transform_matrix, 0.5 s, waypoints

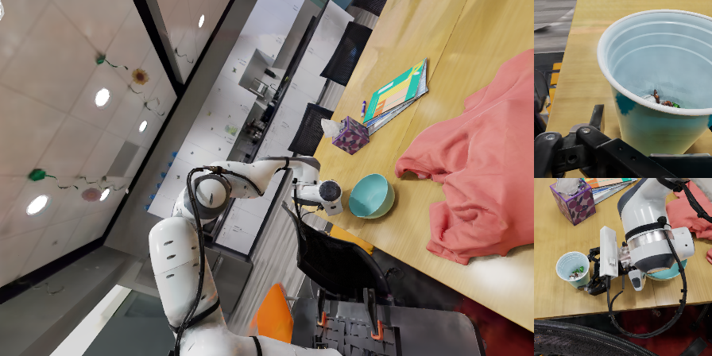R 646 145 56, 50 72 -48, 82 -58 -1, 87. Camera 80 -564 568, 56 80 -22, 24 -42 -88
matrix: 0.285 0.816 0.503 0.646 0.386 -0.578 0.719 0.145 0.878 -0.010 -0.479 0.056; gripper: 0.087

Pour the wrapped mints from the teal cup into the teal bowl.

matrix: 0.293 0.810 0.509 0.655 0.403 -0.587 0.702 0.149 0.867 -0.001 -0.498 0.050
